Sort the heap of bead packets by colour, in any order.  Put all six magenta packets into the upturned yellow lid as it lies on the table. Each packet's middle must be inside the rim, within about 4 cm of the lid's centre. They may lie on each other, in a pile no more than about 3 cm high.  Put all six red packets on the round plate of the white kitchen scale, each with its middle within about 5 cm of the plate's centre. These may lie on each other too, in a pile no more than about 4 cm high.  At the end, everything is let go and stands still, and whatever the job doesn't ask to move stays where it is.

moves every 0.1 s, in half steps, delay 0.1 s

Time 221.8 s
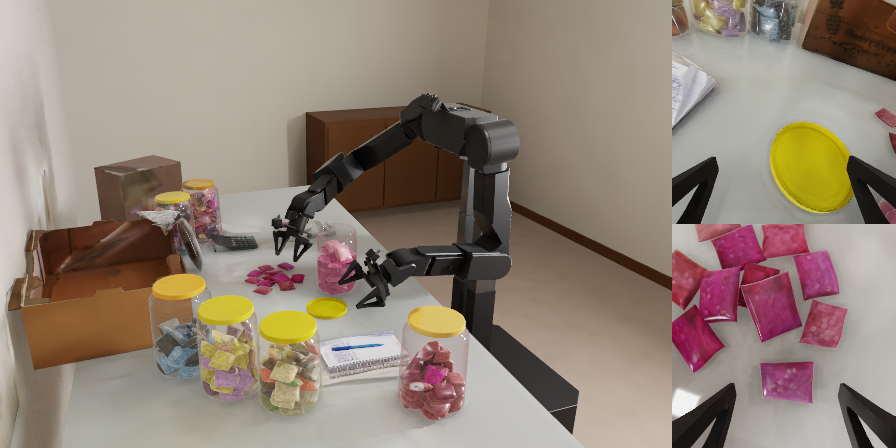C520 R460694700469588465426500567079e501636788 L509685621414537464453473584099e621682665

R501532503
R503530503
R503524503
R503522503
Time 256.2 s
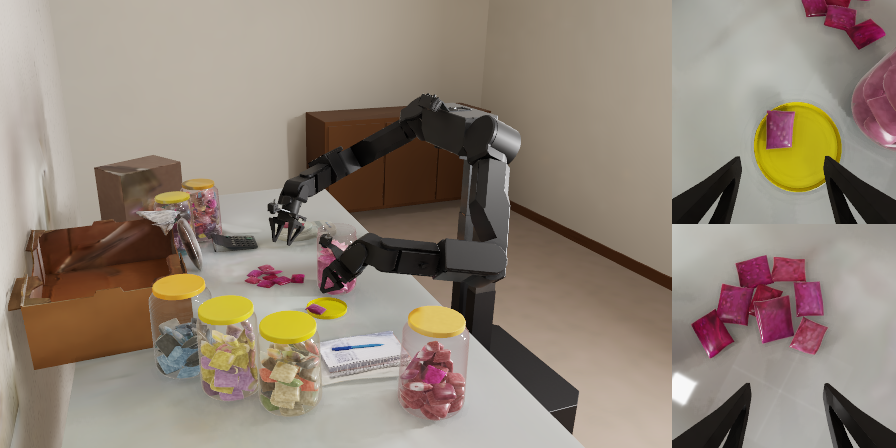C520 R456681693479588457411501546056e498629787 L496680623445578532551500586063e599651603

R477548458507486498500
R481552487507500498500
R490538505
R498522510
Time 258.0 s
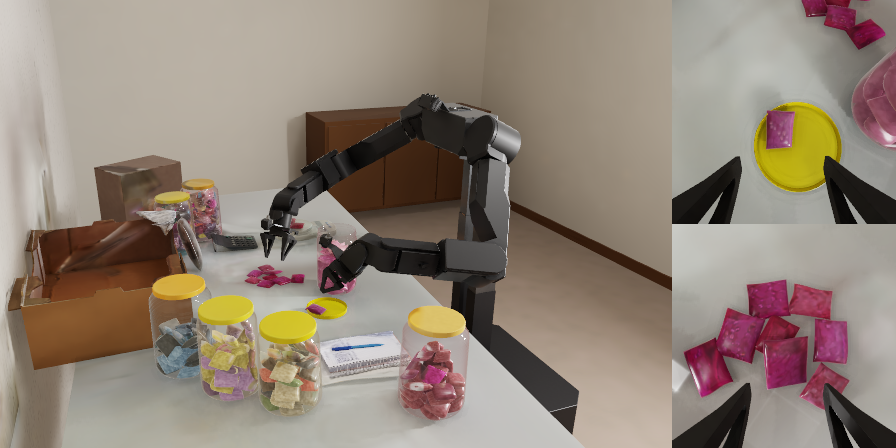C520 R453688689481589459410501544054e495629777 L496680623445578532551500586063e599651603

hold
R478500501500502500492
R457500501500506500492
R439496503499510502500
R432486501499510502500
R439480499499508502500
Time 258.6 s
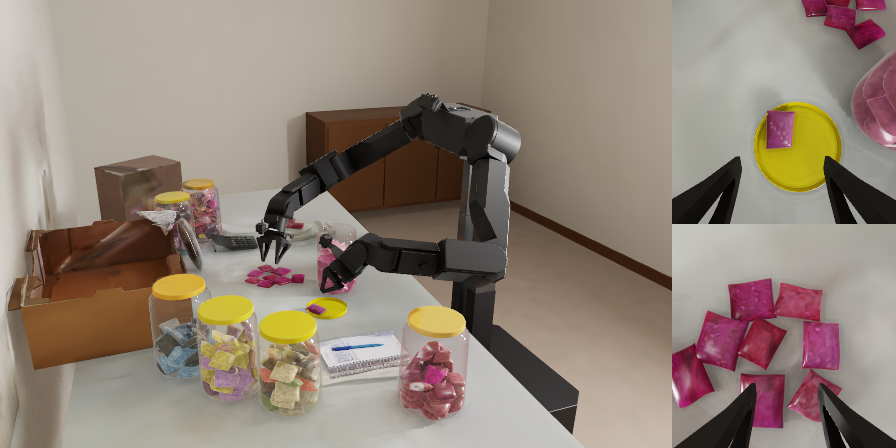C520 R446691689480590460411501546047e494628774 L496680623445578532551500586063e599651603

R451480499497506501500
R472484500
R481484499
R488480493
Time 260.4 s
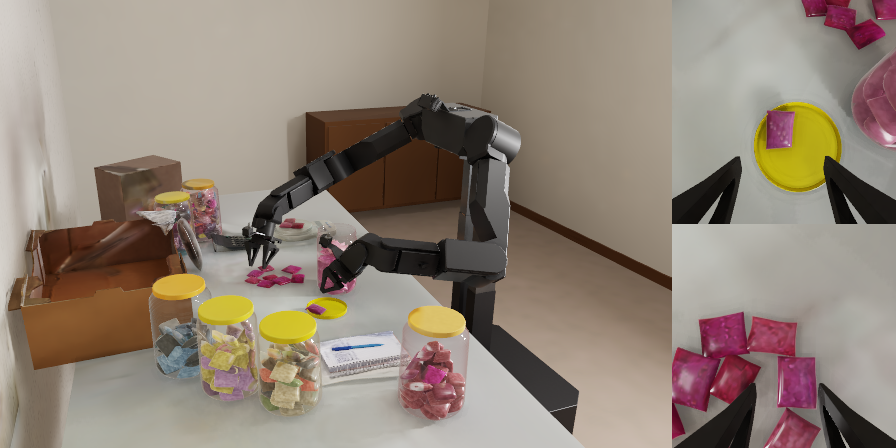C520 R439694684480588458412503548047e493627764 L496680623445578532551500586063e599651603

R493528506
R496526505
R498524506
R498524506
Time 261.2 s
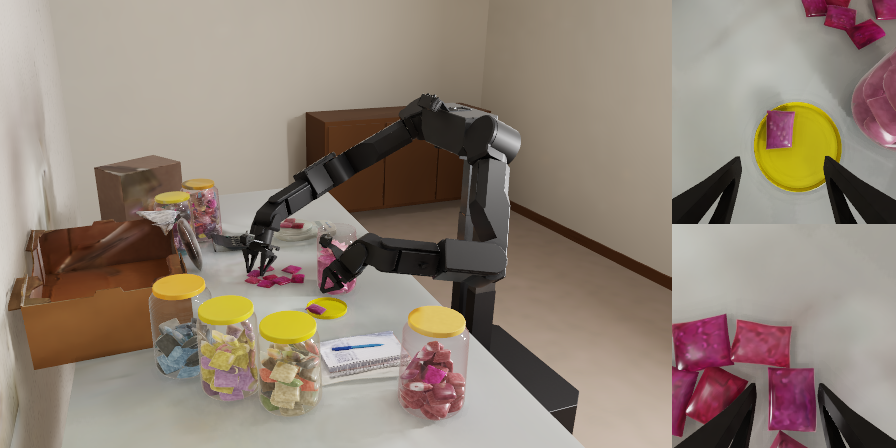C520 R437699684479588459413502549047e493627759 L496680623445578532551500586063e599651603

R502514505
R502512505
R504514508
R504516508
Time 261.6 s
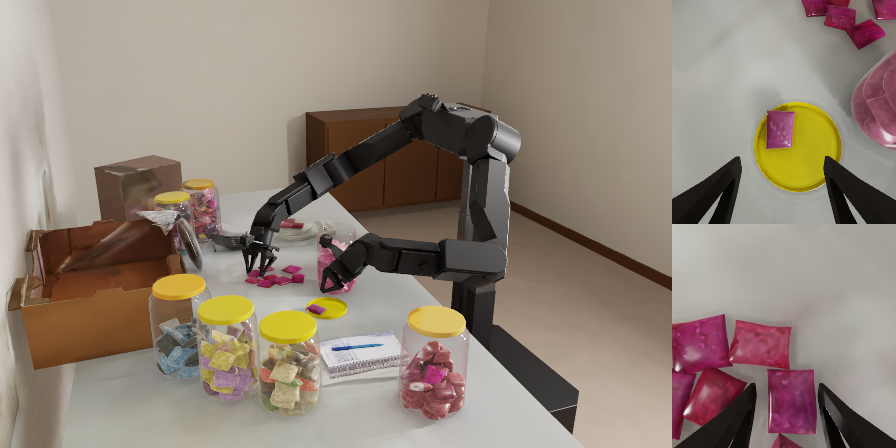C520 R437699684479588459413502549047e494627759 L496680623445578532551500586063e599651603

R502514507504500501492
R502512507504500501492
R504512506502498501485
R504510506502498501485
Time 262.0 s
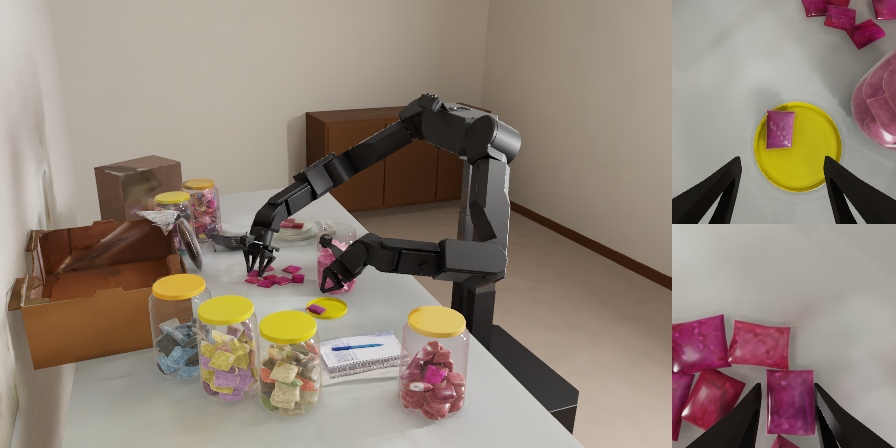C520 R437699683478588458413502549033e494627759 L496680623445578532551500586063e599651603

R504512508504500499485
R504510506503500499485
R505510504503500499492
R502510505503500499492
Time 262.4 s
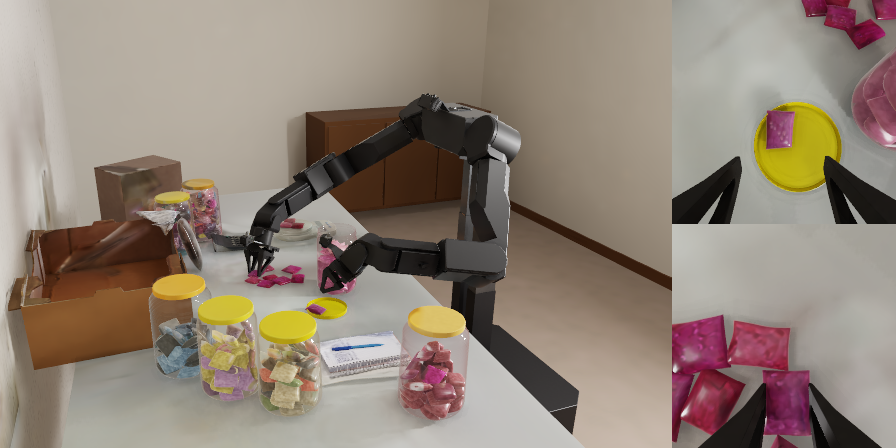C520 R437699683478588459413501549031e494627759 L496680623445578532551500586063e599651603

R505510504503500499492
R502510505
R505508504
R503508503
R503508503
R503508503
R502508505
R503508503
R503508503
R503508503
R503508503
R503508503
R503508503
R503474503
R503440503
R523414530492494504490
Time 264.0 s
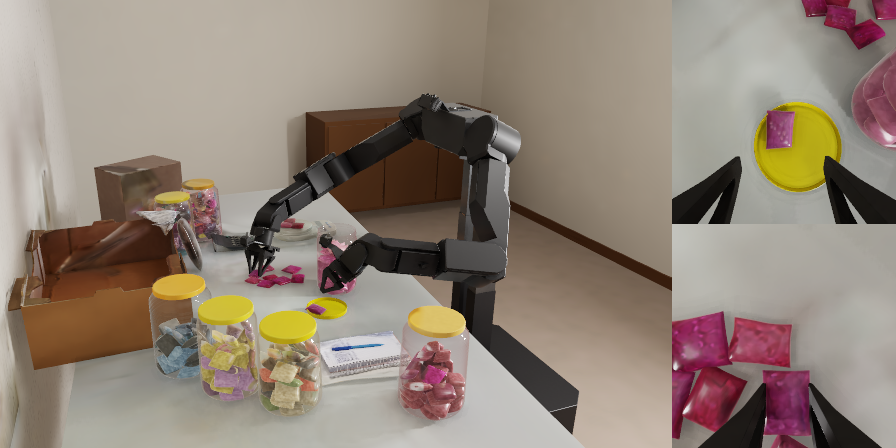C520 R440697685479591463412500548031e494627767 L496680623445578532551500586063e599651603

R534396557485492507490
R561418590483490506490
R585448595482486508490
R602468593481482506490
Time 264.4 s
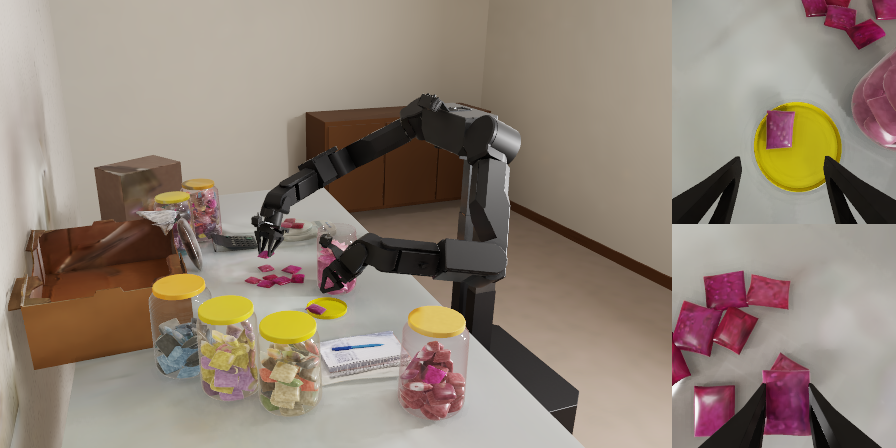C520 R452688703479587456410500543031e499627791 L496680623445578532551500586063e599651603

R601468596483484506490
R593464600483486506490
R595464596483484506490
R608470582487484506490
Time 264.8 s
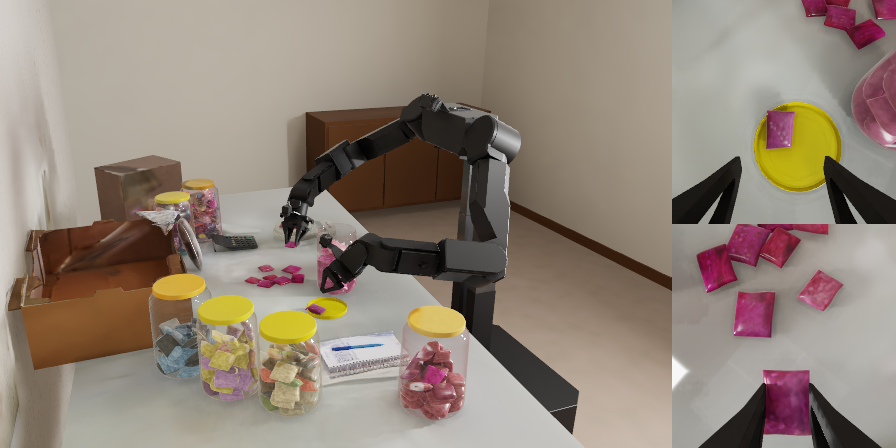C520 R471688724482582447406501534031e510625815 L496680623445578532551500586063e599651603

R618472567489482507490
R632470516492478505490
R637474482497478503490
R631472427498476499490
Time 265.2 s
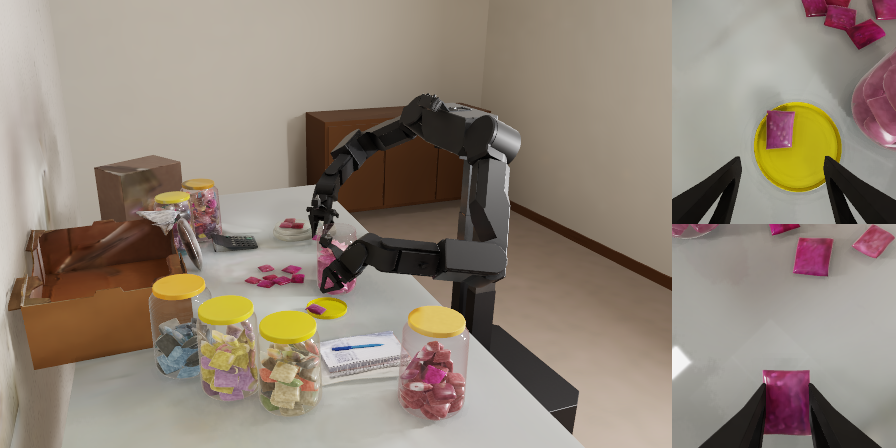C520 R495687728486582445403500524031e517625823 L496680623445578532551500586063e599651603

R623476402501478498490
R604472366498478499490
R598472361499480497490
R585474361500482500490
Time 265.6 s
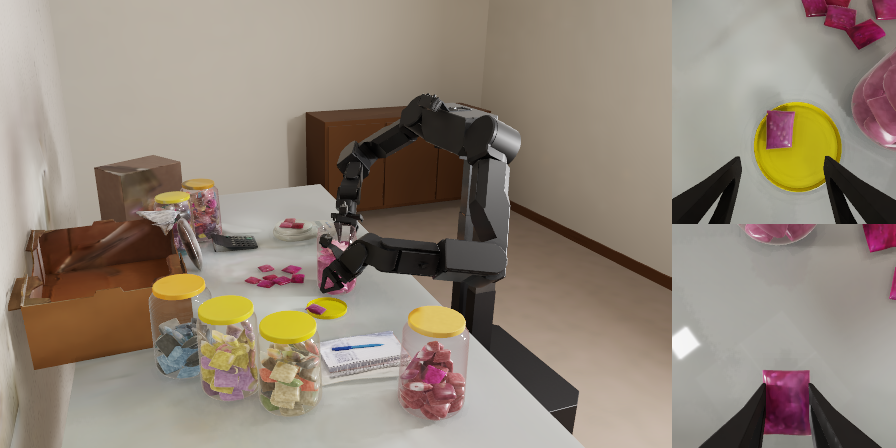C520 R516688708495587450401501513031e513637808 L496680623445578532551500586063e599651603

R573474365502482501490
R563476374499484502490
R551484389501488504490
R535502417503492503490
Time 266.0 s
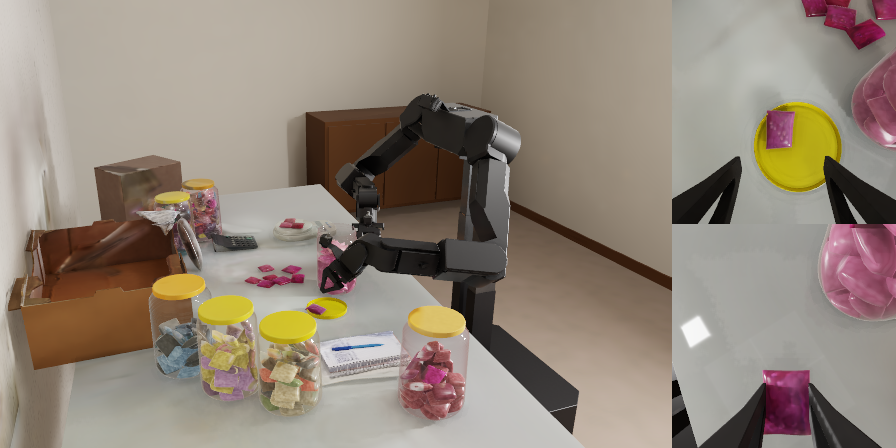C520 R531688686501589453400502503031e510649785 L496680623445578532551500586063e599651603

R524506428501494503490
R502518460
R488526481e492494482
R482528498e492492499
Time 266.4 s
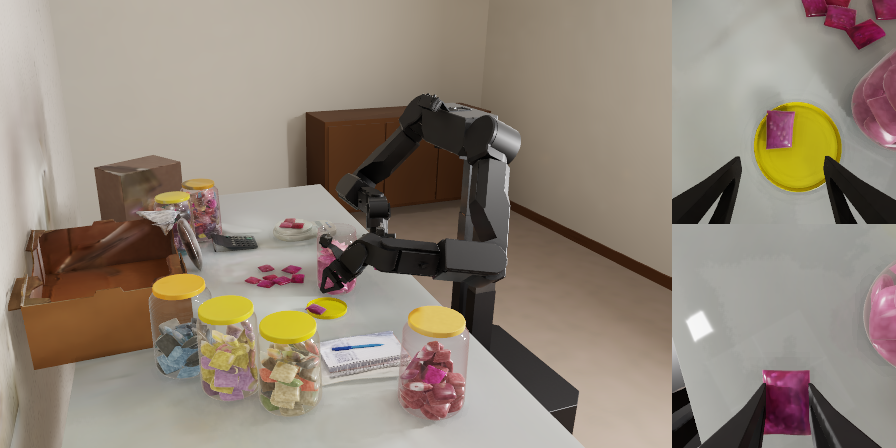C520 R535694679502589454400502501031e510652775 L496680623445578532551500586063e599651603

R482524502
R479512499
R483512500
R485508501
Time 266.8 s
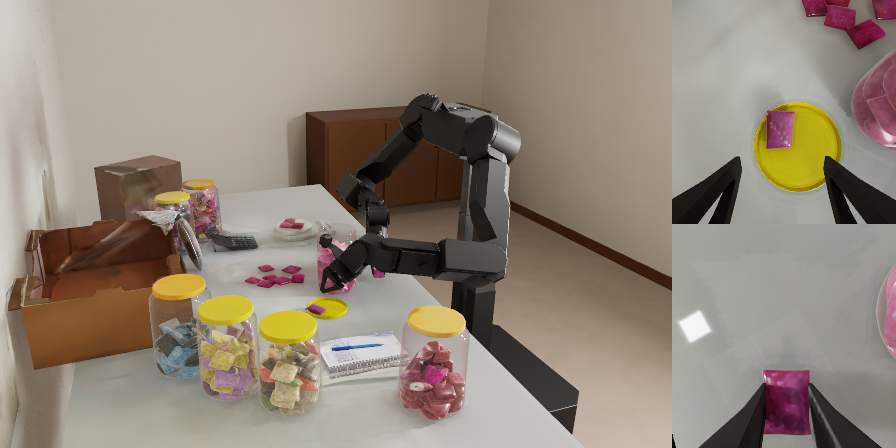C520 R534697678501589454400501501031e511653775 L496680623445578532551500586063e599651603

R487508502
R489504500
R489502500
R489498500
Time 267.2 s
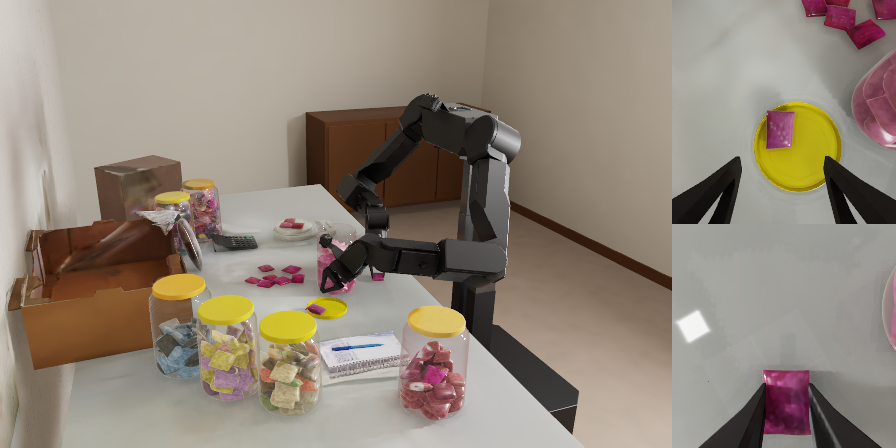C520 R534699678501589454400501501031e511653775 L496680623445578532551500586063e599651603

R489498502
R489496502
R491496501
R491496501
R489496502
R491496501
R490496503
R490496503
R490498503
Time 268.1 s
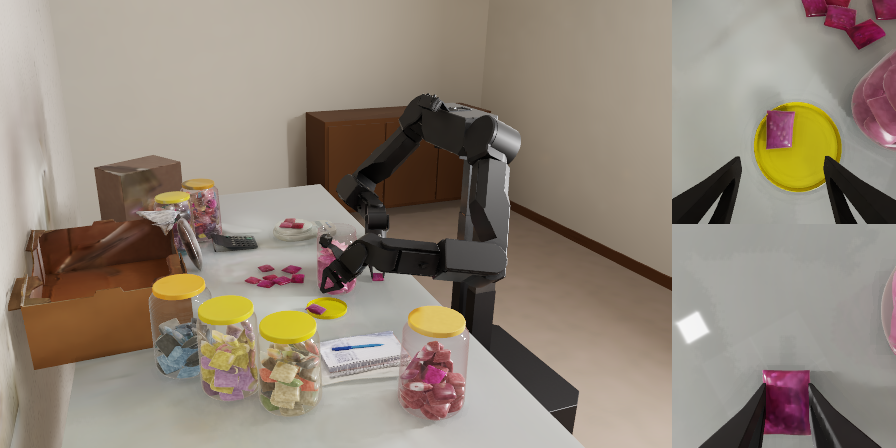C520 R533699678500589454400501501031e511653775 L496680623445578532551500586063e599651603

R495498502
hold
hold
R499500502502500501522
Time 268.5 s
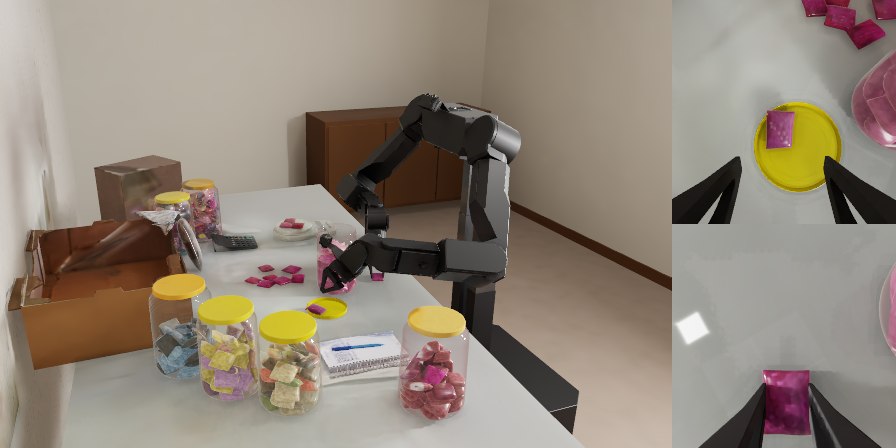C520 R533700678500589454400501501033e511653775 L496680623445578532551500586063e599651603

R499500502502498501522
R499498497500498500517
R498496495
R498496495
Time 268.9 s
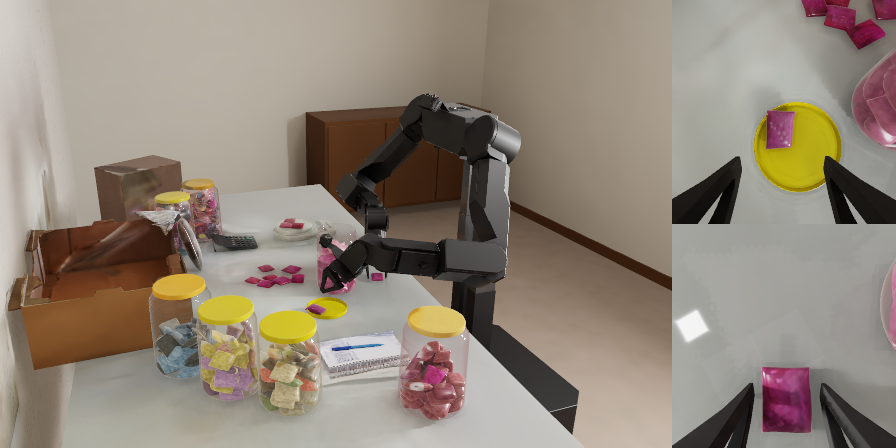C520 R533700679500589455400501501051e511653776 L496680623445578532551500586063e599651603

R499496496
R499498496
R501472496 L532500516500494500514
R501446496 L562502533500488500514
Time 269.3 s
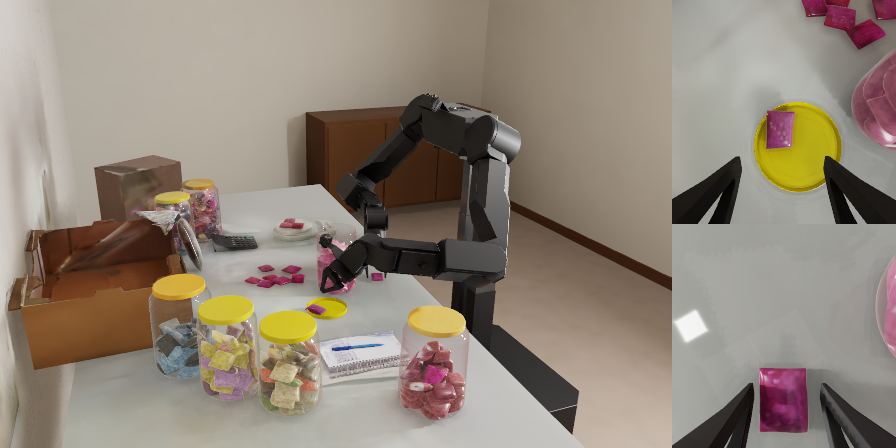C520 R532698680499590457400500501051e509651777 L499680625445578530547499588072e606654605

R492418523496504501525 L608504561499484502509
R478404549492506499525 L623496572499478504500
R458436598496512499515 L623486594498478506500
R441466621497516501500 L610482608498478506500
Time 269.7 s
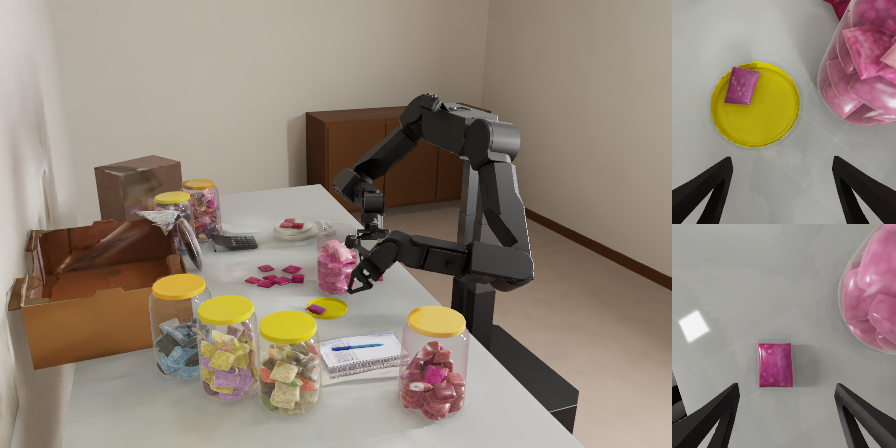C520 R527686688497589455400500506075e508645786 L521684634443580518531501595077e622660613

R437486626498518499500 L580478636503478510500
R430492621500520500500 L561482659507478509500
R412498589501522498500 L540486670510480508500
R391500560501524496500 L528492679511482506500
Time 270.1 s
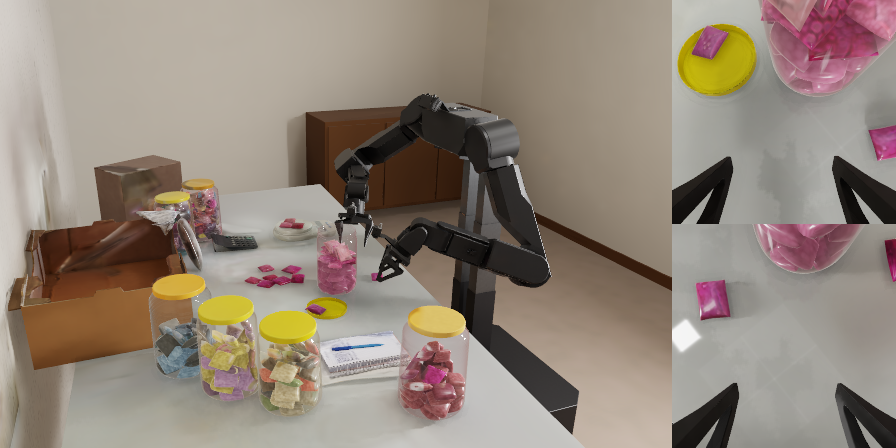C520 R509683711492589455402502521075e509633807 L535683659438578500508506599077e636672638

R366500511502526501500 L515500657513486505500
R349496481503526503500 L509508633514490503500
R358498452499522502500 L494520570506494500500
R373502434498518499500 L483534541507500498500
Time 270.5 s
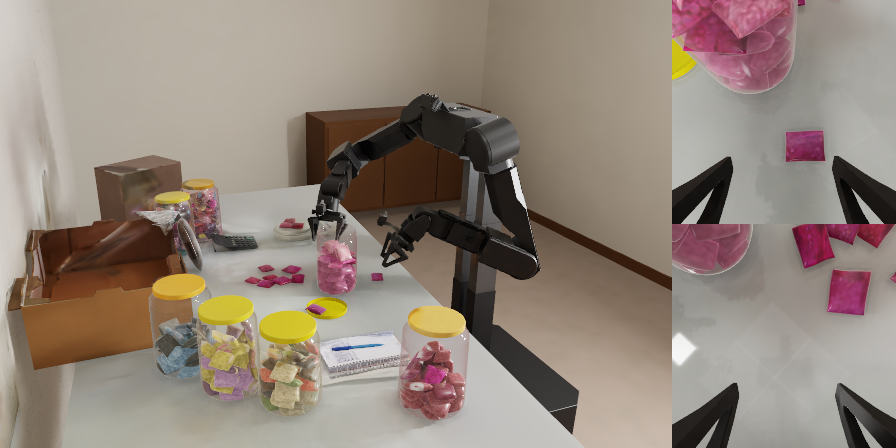C520 R483683708484589458406500535075e505629805 L536685679436577500501501600077e637678658

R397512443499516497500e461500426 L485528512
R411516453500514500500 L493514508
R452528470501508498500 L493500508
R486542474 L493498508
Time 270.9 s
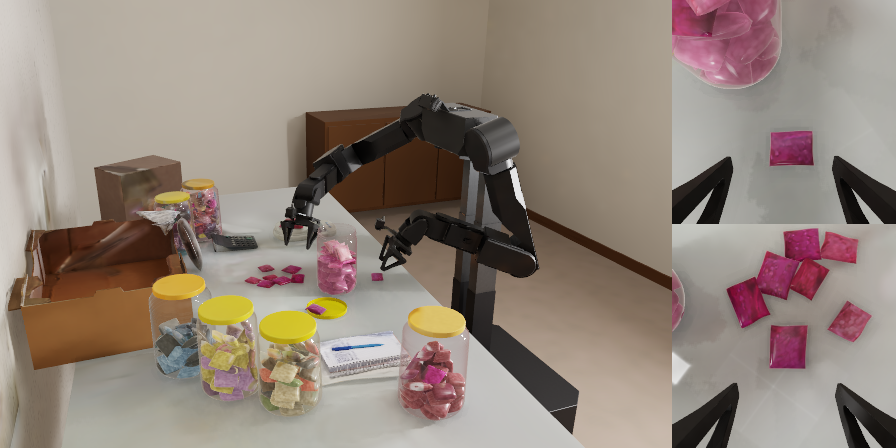C520 R467684701479588458410499543075e500629796 L536688679437578499501501600077e637678660

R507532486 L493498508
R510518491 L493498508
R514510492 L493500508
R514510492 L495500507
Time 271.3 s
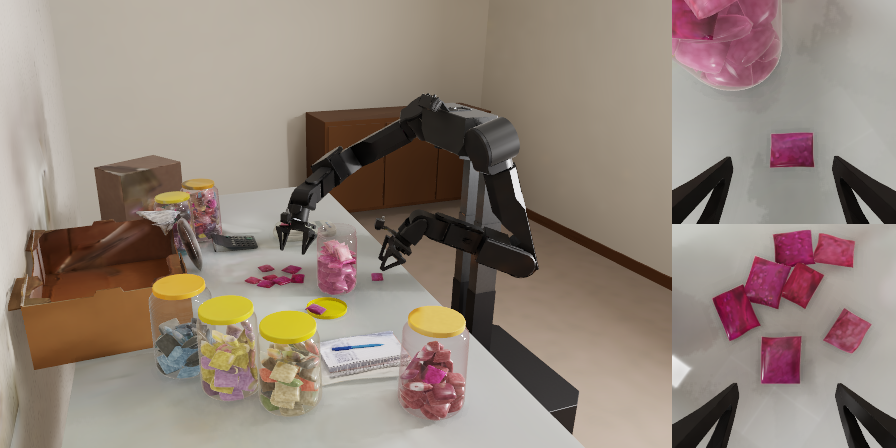C520 R466686700480589459410500543075e500630793 L535688679437578500501501600077e637678660

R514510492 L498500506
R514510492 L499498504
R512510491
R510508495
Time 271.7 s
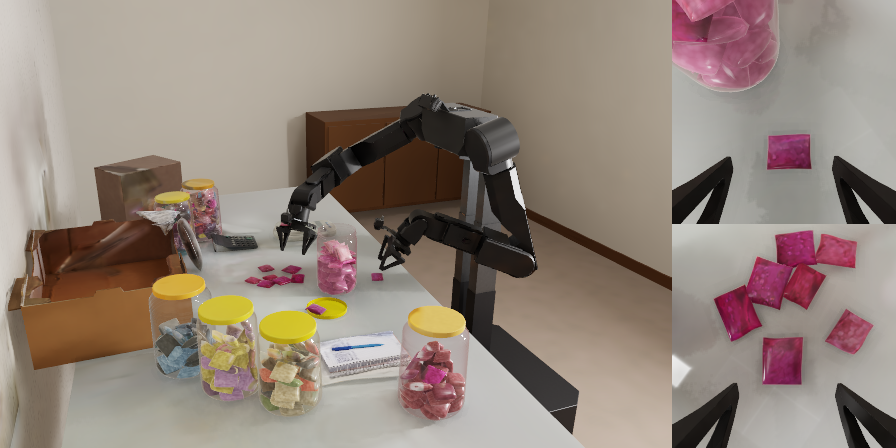C520 R467687699481589458410500543075e500630792 L535688680437578500501501600077e637678661

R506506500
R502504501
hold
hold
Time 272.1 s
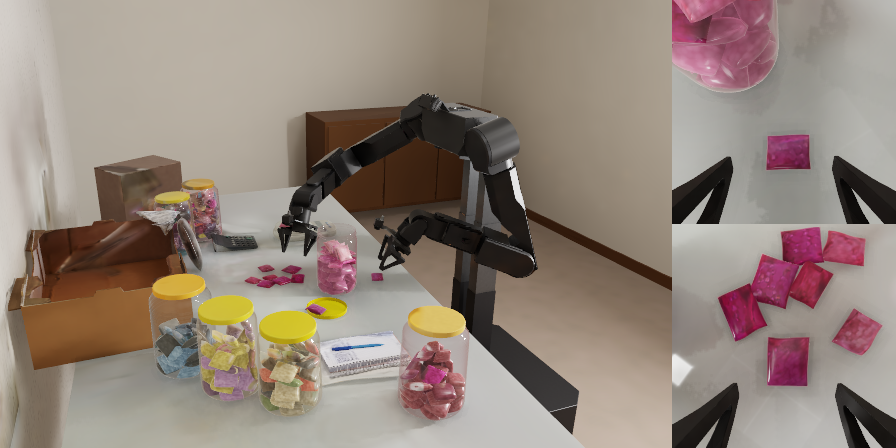C520 R468688699481589458410501543075e500631791 L535688680437578500501501600077e637678661

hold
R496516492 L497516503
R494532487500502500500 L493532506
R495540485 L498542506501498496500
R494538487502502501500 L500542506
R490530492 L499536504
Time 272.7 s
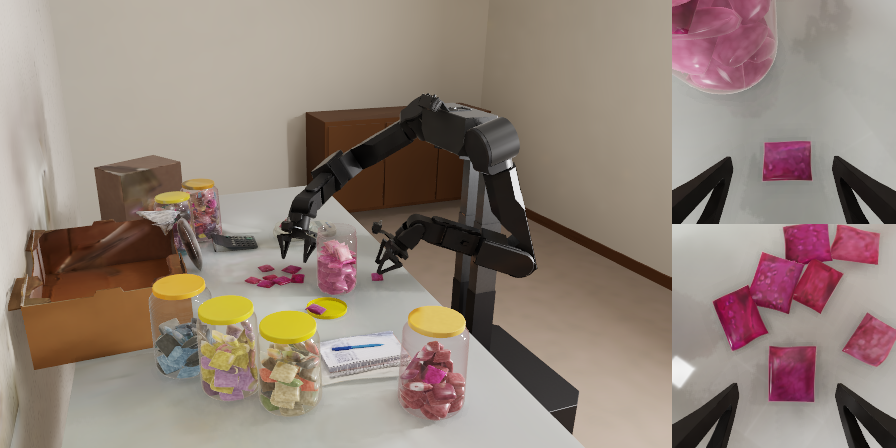C520 R467694696481589458410501543075e500633788 L533693680436576500500501600077e636678661

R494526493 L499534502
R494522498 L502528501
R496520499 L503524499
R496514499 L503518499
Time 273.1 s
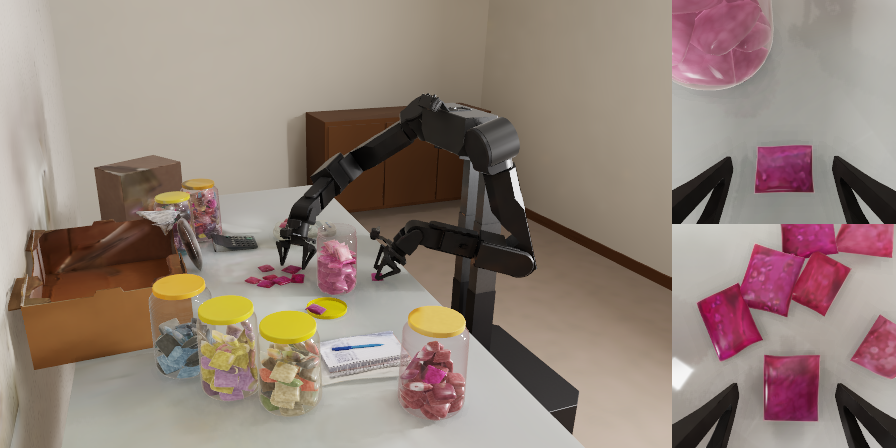C520 R466698695481589458410501544075e500635786 L532697681436577500501501600077e636679662

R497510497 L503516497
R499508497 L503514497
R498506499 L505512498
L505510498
